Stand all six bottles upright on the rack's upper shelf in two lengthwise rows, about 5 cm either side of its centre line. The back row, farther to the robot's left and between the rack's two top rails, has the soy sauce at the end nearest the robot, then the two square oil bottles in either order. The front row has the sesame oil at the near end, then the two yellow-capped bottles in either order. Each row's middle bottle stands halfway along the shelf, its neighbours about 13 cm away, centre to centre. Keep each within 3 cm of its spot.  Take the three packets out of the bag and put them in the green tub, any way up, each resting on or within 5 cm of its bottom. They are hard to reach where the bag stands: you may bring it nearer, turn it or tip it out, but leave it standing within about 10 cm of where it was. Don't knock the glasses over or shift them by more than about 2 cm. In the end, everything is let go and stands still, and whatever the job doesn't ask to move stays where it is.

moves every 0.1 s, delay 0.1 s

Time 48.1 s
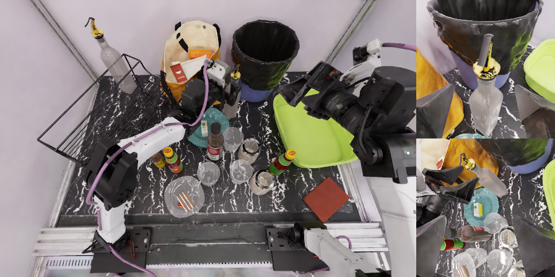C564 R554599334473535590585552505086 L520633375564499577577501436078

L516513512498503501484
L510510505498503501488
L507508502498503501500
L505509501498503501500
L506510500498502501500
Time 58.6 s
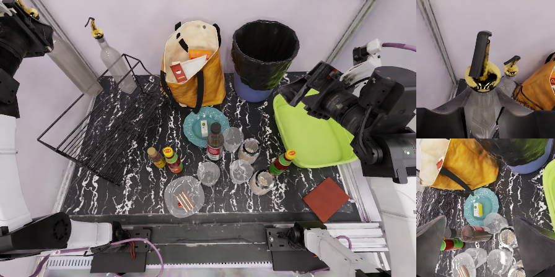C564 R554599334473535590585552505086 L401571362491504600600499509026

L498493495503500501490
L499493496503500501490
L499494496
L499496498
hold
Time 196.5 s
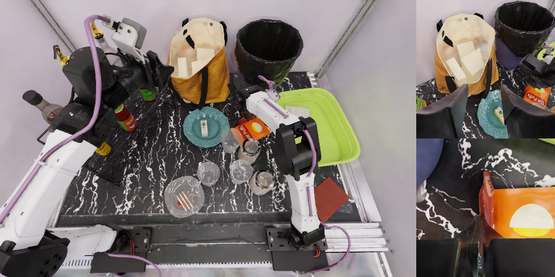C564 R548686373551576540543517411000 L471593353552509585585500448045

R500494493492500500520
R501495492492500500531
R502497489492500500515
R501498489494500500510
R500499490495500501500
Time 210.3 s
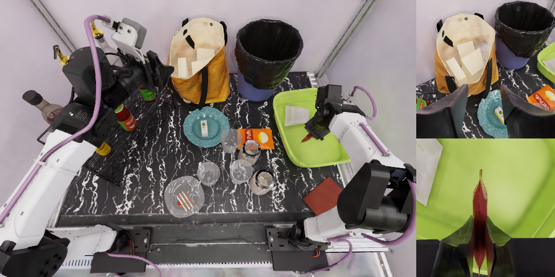C564 R603672338546584529555499417011 L471593353552509585585500448045

R504542512505495500500
R500538511504496500500
R499534509502497501500
R499534506
R499531502498499502500
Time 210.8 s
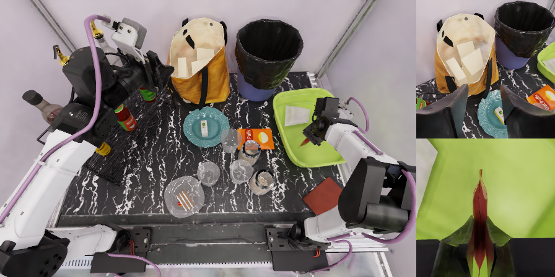C564 R605680340546581536558504418011 L471593353552509585585500448045

R499528500497499502500
R498525498496499502500
R498524498496499502500
R498525496495499502500
R498524496495499502500
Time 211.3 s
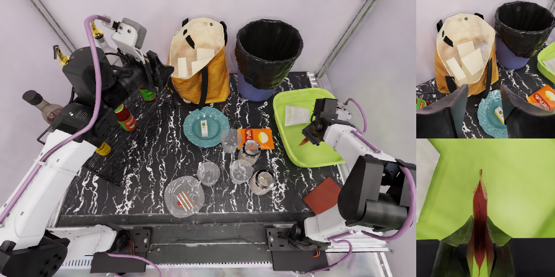C564 R605682341546580537558505418011 L471593353552509585585500448045

R498523496496499502500
R498514497497499501500
R499504500
R501498502
R501497502
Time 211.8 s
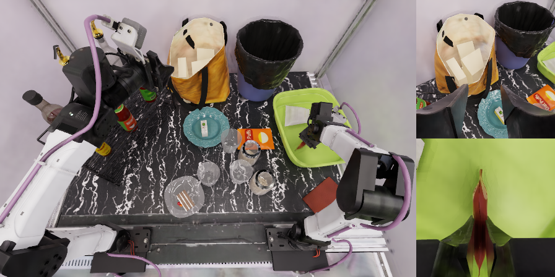C564 R604688340545583534558502419011 L471593353552509585585500448045

R501498501
R500498500
R500498500
R501498500
R500498500
R500498500
R500498501
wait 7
R500498501501500500525
R500498501501500500525
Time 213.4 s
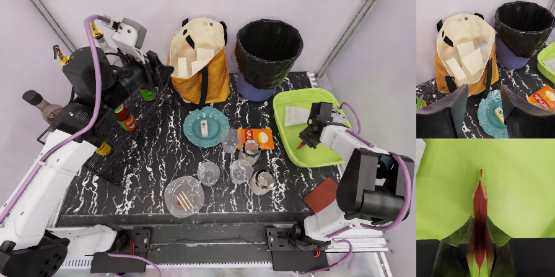C564 R604688340545583534559502419013 L471593353552509585585500448045

R500498501501500500520
R501498501
R500498501
R500498501
R500498501
R501498501
R501498501
R501498501
R500498501
R500498501
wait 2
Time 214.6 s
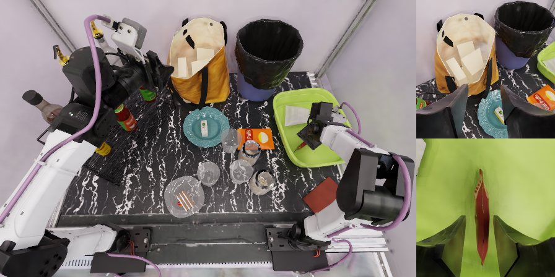C564 R604688340545583534559502419035 L471593353552509585585500448045

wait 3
R500491500
R500482500
R499467501
R497457499
R485458497495500503500
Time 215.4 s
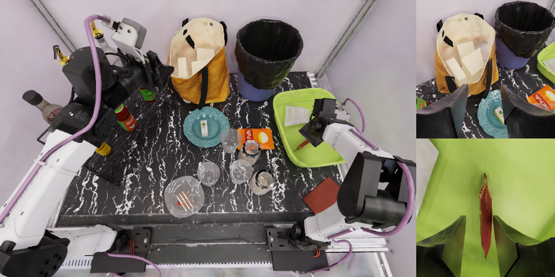C564 R604681342545581537559504419035 L471593353552509585585500448045

R473465494491501505500
R456477493487501508500
R444488490484502510500
R439499488481503511500
R438510488479505512500
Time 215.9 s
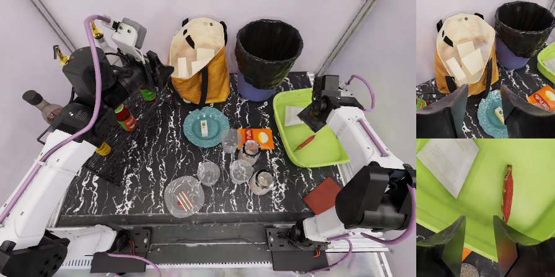C564 R593661347540583539561508421035 L471593353552509585585500448045

R437520487477506513500
R437523486477506513500
R439530487479506513500
R440535487480506512500
R446544487481506511494
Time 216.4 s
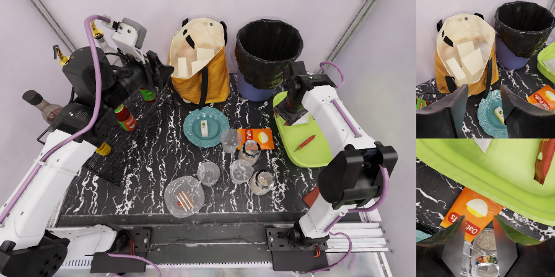C564 R571661350529591528559505420035 L471593353552509585585500448045

R449551489482505510494
R463556488485505507491
R474558487488504505495
R486551488491504503500
R493548487492503501500
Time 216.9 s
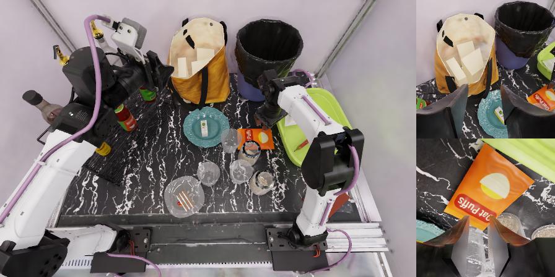C564 R553675349519597515557502418026 L471593353552509585585500448045

R496542489493503500500
R496538488493502499500
R497532487493501499500
R497528487492501499500
R499525486492501499500
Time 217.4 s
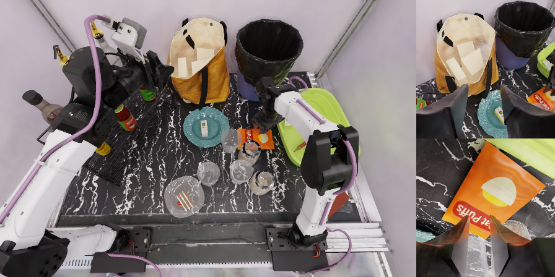C564 R552681349518597516556504417026 L471593353552509585585500448045

R499524486491501498500
R500524485491501498500
R500524484490501498500
R500521484491501498500
R501514487493501499500
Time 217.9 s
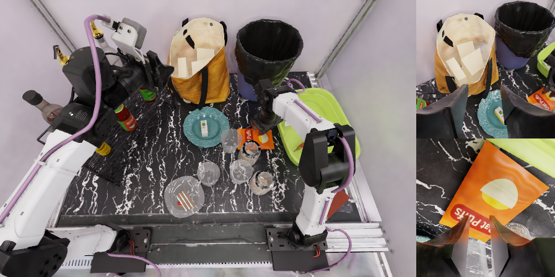C564 R551685348518597513555501417026 L471593353552509585585500448045

R501505492497501499500
R501499497
R501498499
R500497499
R500497500
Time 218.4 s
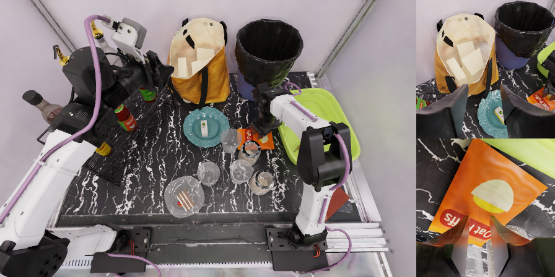C564 R552688345519598509554497416026 L471593353552509585585500448045

R500497500
R500497501
R501497502
R501497502
R501497502
R500497502
R500498502
R501498502
R501498502
R500498502
R500498502
R501498502
R500501501
R500505502
R500509501
R501511501
R501513499
R501513499
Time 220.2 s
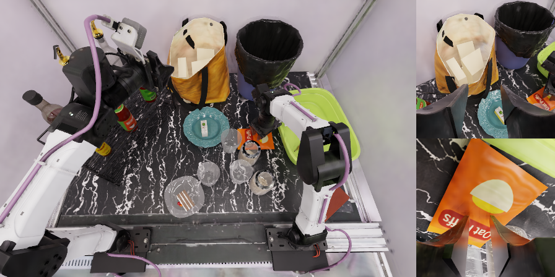C564 R551688345519598509554497416026 L471593353552509585585500448045

R501512499
R501513499
R501514502500499498500
R501513505501498497500
R502513511503497493500
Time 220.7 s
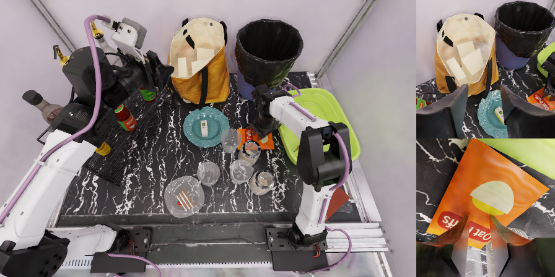C564 R551689345519598509555497416026 L471593353552509585585500448045

R502513516505496490500
R503514523508495487500
R505514530510494485500
R507514534511494483500
R508515536512494482500
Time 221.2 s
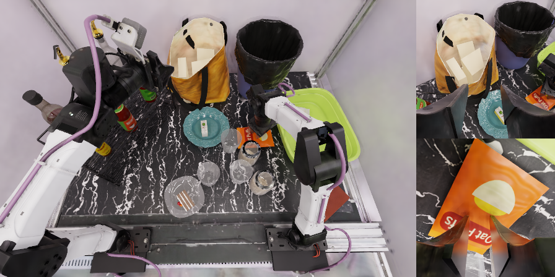C564 R551689349528594517558498419026 L471593353552509585585500448045

R510516536512494482500
R510516532511494483500
R509516526508496487500
R509516524507496488500
R508517521506497489500
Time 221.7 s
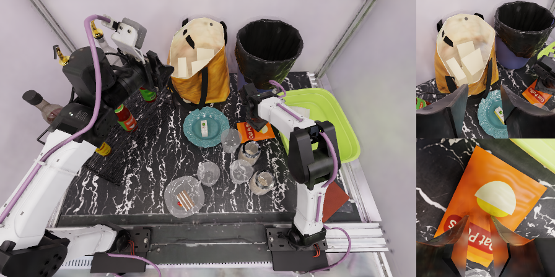C564 R553688359541585532563499422026 L471593353552509585585500448045

R507517520505497490500
R506517516504497491500
R506518515503497492500
R505518514503497492500
R505518513502497493500
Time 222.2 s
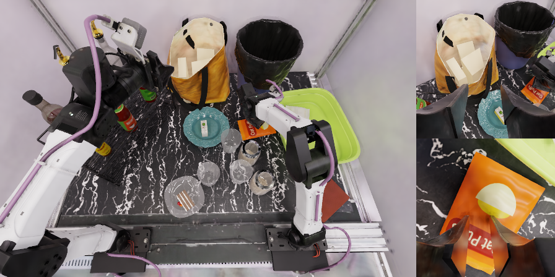C564 R554688364547579539565499424026 L471593353552509585585500448045

R504519510501497493500
R504519508501498494500
R503519506500498495500
R502520503499499496500
R502521501498499497500
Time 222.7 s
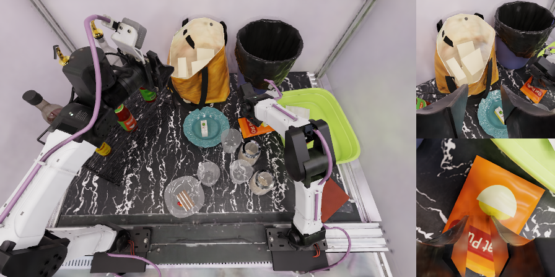C564 R555688367550575544566500425026 L471593353552509585585500448045

R502521500497499497500
R500500500500500500500
R500500500
hold
hold
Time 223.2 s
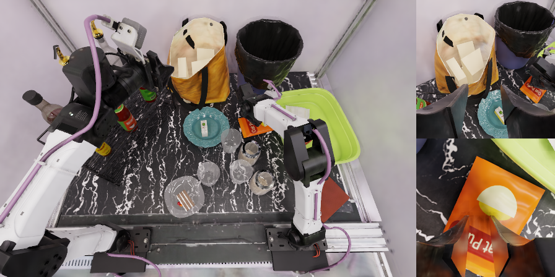C564 R555688368551574545566500425026 L471593353552509585585500448045

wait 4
R500494499
R500488499
R499479499
R499472499
R495465496499496497500
R492459494499493494500
R488461492496488490500
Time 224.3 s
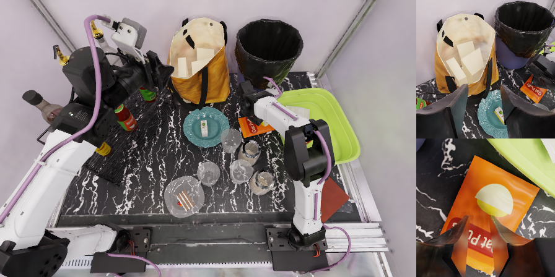C564 R555685367551575542567496426026 L471593353552509585585500448045

R484461492494484487500
R485464495493482485505
R488469496492482483505
R492478496490482483508
R494486496488482482505
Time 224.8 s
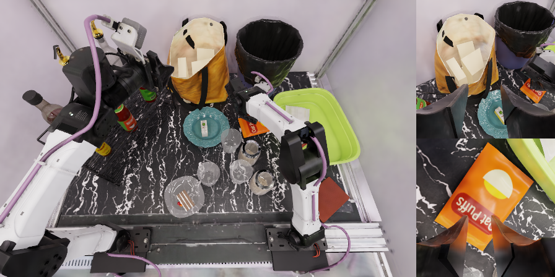C564 R548678364551574544579481441030 L471593353552509585585500448045

R494495497485481482508
R494500497484481482506
R493501498484481483500
R493499499484481483500
R493499500484480484500
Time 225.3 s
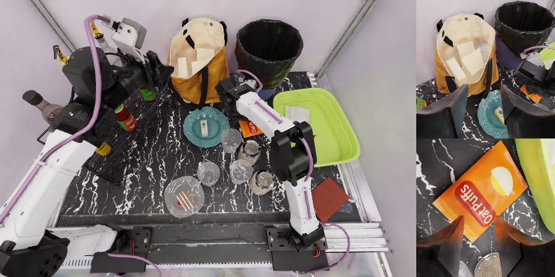C564 R543678363552574543585461464039 L471593353552509585585500448045

R494500500484480484500
R494502498484480484500
R494503498484480484500
R493504499485480485500
R493504499485480485500
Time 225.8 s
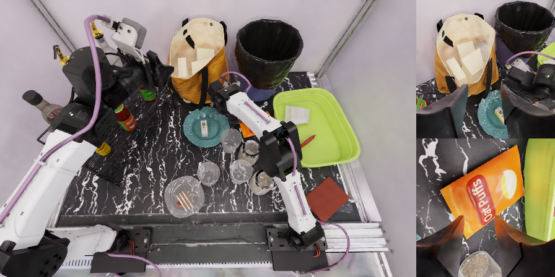C564 R539681363553575540583445493039 L471593353552509585585500448045

R495502500488483487500
R497500501491486490500
R500497501495491492500
R501494502498495494500
R501494503500497496500
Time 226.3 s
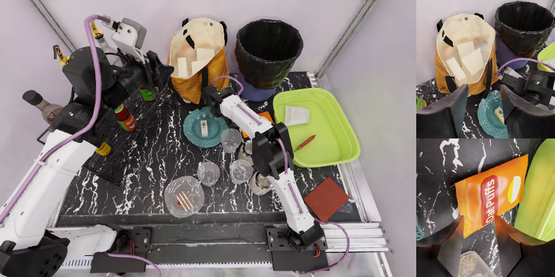C564 R537684362553575539577438515039 L471593353552509585585500448045

R500494503501498497500
R500494503502498497500
R500494503502499497500
R500495502502499497500
R500495502
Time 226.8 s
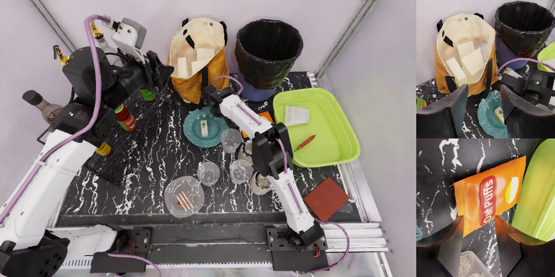C564 R537684362554574540575436516039 L471593353552509585585500448045

R500497501
hold
hold
hold
hold
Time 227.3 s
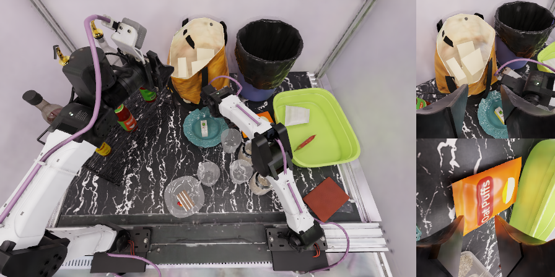C564 R537683363555572541574435516039 L471593353552509585585500448045

hold
R500506500
R500511500
R500516500
R501521499
R502524498
R502524498
R501519498
R501514499
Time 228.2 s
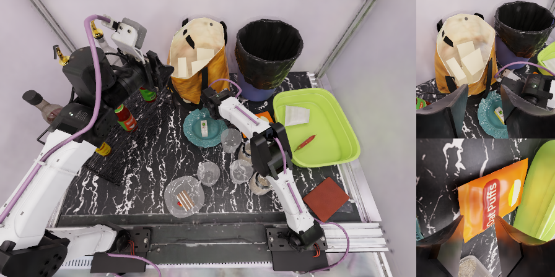C564 R537686363555572541574435516039 L471593353552509585585500448045

R501510499
R502510498
R502510498
R502509497
R502508497
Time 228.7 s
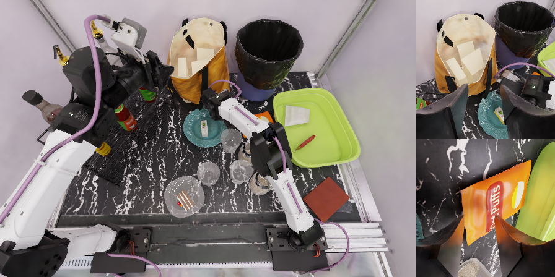C564 R537688363555572542574435516039 L471593353552509585585500448045

R501505498
R501503500
hold
hold
hold
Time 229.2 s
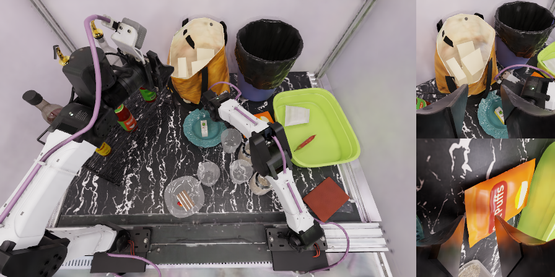C564 R537689363555572541574434516039 L471593353552509585585500448045

hold
R501502500
R500503500
R500504499
R500504499
R500503499
R500503499
R501503499
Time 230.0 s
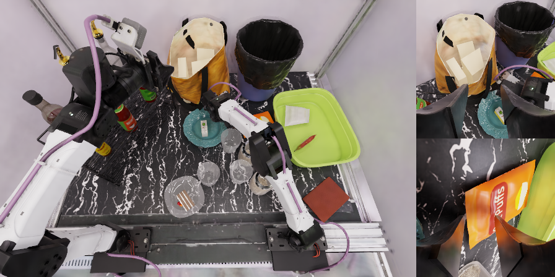C564 R537690363556572541573434517039 L471593353552509585585500448045

R503503500
R505503500
R506503501
R507504501
R508504501499501504500
R509504501499502505500
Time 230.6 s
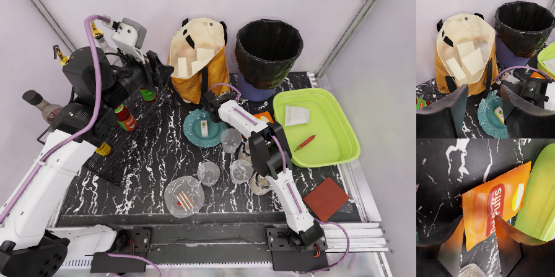C564 R538690363558570543570431518039 L471593353552509585585500448045

R510504501499502505500
R508504501499502506500
R505504500498502506500
R503504499498502506500
R502504499498502506500
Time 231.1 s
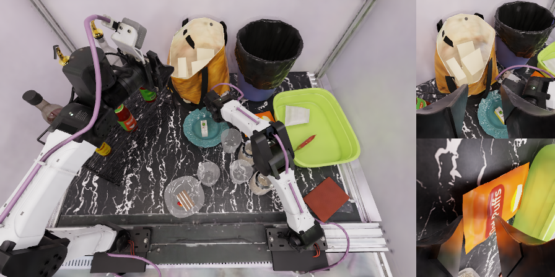C564 R541690364558569543570431517039 L471593353552509585585500448045

R502504499498502506500
R502504499498502506500
R502504499498502506500
R502504499498502506500
R501504498498502506494
R500505498498502506494
R500506498498502506488
R500504498499502504492
R498504498499501504488
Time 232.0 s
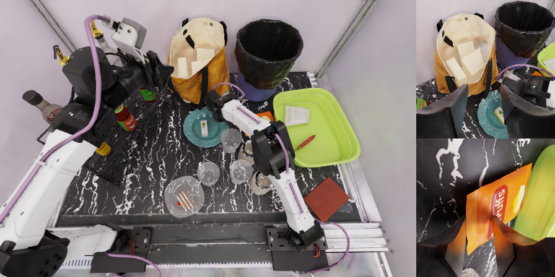C564 R541691364557571542572432518030 L471593353552509585585500448045

R498504498500501503492
R497504498500501503487
R497504498500501503489
R496504498500501503486
R496504498500501503488
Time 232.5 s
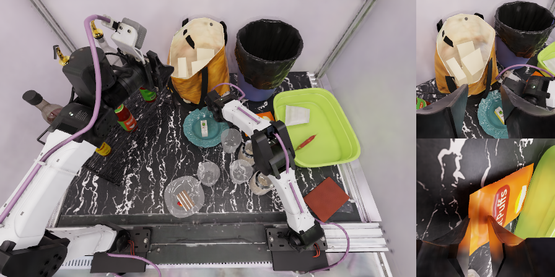C564 R541691364556571542572433518020 L471593353552509585585500448045

R495505497499501503481
R494506497499501503481
R494506497499501503482
R494506497499501503490
R494506497499501503490
R494506497499501503490
R494506497499501503490
R494506497499501503490
R495506497499501503490
R496506498499502503490
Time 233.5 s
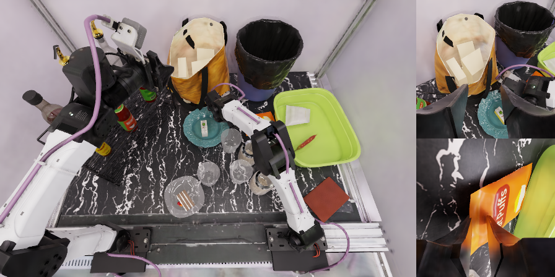C564 R541691364557571542572432517018 L471593353552509585585500448045

R497506498499502503490
R497505498499501503490
R497505498
R497505498
R497501498499500502490
R497497498500500501490
R498493498
R498490499500499500490
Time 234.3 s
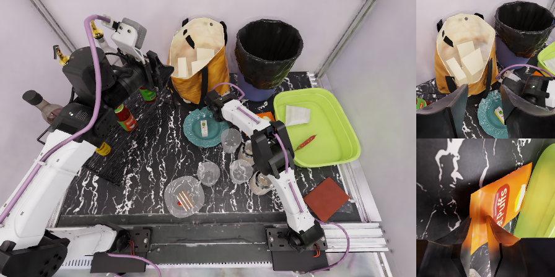C564 R541691364557571542572432516017 L471593353552509585585500448045

R498485499501499499490
R499480500501498498490
R499476501501498496490
R501471501502497495486
R501466502502496494488
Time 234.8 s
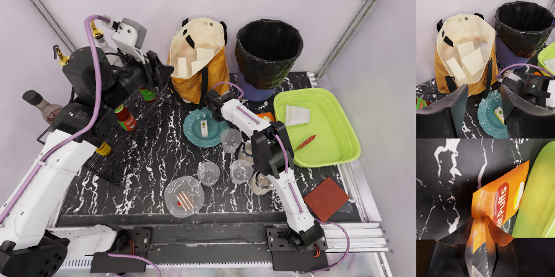C564 R540689364557571541572432516011 L471593353552509585585500448045

R503464501502496492491
R504456502503495491492
R505450503504495489493
R507446504505494488495
R508440505506494486500
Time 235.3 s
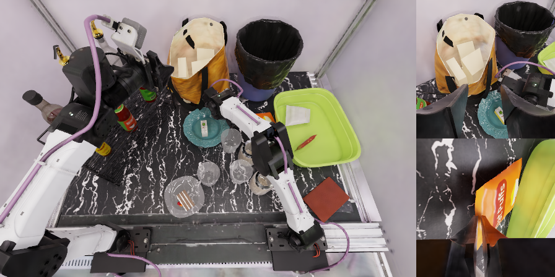C564 R539685363558571541571432518003 L471593353552509585585500448045

R510436506507494485500
R511430506508493483500
R512430506508493482500
R515431505507493482499
R516431506508494482500
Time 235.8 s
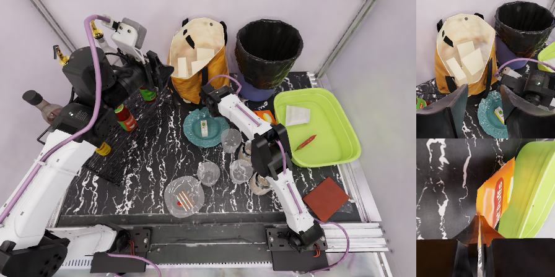C564 R538678363559569543568430520000 L471593353552509585585500448045

R517434506508495482500
R517440505508495483500
R515447504507496485500
R513454503506496487500
R512455503506496488500
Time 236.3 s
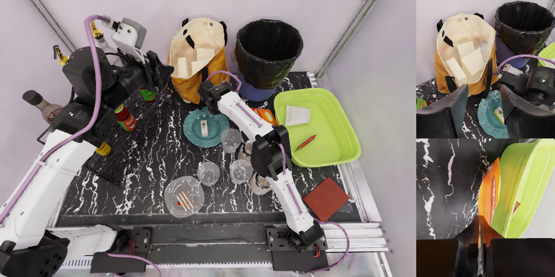C564 R539672363561565545564426520000 L471593353552509585585500448045

R511456505507496489500
R510456505508496489500
R509457505508497490500
R508460505508498492500
R507469504507499494500
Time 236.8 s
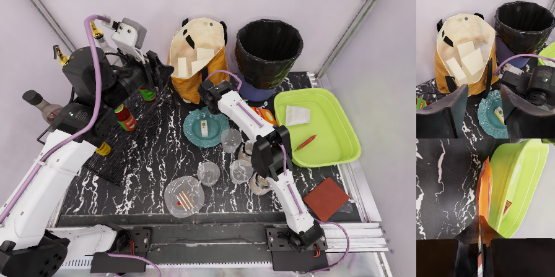C564 R540667364564561547559422521000 L471593353552509585585500448045

R505482503505500496500
R503497501502500498500
R500507500
R500500500500500500500
R500500500
